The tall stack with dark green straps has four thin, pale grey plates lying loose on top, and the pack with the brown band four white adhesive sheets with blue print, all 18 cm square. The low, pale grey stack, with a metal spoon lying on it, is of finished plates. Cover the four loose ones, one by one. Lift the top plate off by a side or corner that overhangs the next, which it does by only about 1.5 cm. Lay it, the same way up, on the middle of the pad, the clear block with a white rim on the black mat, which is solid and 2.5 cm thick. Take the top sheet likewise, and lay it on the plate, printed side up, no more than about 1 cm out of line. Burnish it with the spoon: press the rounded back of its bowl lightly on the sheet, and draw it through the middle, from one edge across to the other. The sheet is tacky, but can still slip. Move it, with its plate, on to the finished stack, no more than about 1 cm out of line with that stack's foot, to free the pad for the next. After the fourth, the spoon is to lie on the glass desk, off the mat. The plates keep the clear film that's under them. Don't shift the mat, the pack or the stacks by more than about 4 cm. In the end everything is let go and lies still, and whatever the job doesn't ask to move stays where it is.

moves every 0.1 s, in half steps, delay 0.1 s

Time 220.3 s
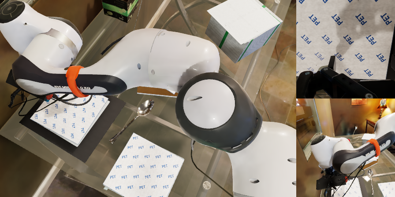C563 R444692353511599497412511546089e536597295

R490508508503508503500
R493502509504506500500
R495500510504506500500
R497500510504506500500
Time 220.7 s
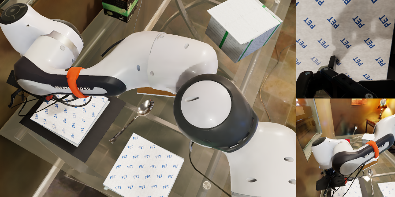C563 R443694353510599496412510546089e536599295

R499502509504506500500
R498502507504506500500
R500502506
R502502506
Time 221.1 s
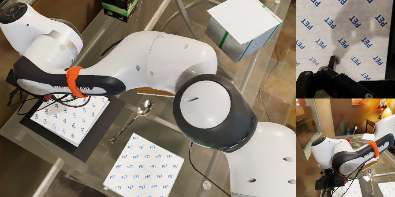C563 R442693354509600497413509549089e535599295

R504502505
R503502503
hold
hold
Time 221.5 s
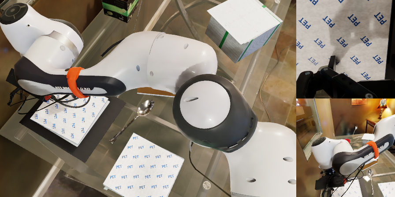C563 R442694354509600498414509549089e535599295

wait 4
R506500498
R507498495
R511498494
R514498493
R517496494
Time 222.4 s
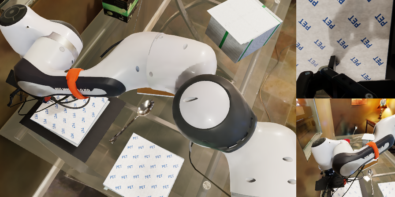C563 R442694354510600498413509549089e535599295

R519496495
R523494494
R523496492
R521496492
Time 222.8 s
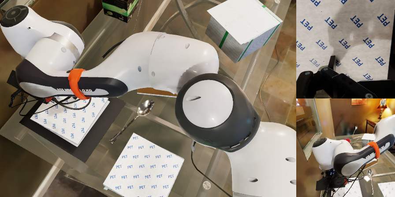C563 R443694353509600498414509549089e536598295

R521496492
R516496492
R516496492
R515496494
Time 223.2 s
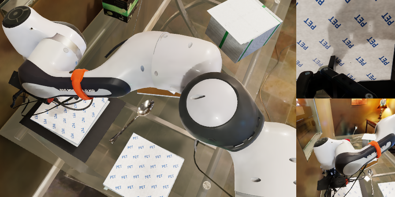C563 R444694353509600498414509549089e538598295

R513496495
R513496495
R513496495
R511496496
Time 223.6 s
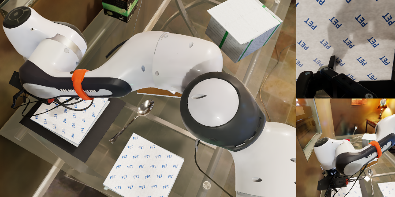C563 R445694353509600498413509549089e539597295

R509496497
R506496498
R499496498
R497496499
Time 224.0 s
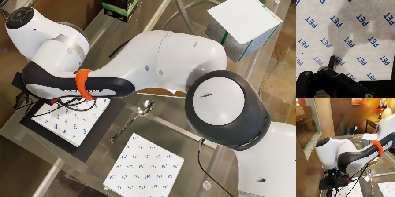C563 R446694352510600498413509549089e540597295

R496496500
R494496500
R496496501
R497496503
R499498503
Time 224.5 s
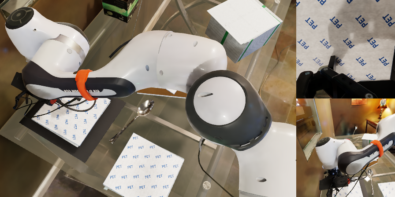C563 R446694352509600498413509549089e540597295

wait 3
R497498503
R493498505
R493490505
R493482505
R497474503
R503470501
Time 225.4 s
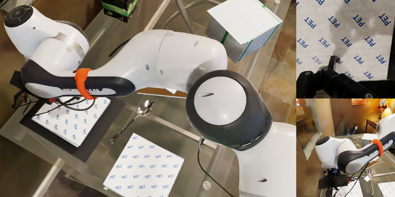C563 R445692353509600499413508549089e540596295

R526464490
R550460479
R590462460497504499480
R622464444496506500480
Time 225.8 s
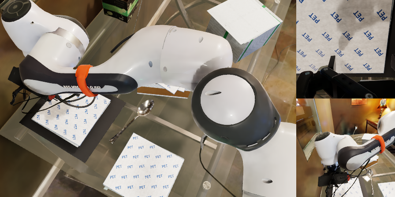C563 R447688353509600500413507550088e544593295

R647470431497512503460
R657476423498518507460
R655484419500522511460
R652488416500524511469
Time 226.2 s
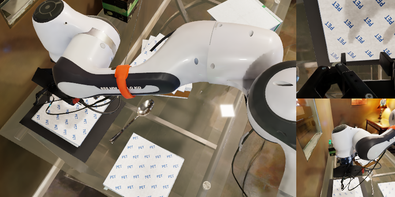C563 R470683346507600499418506557049e566585291

R638492419502522510479
R625494424502520510488
R604500436503516508500
R587504448505512507500
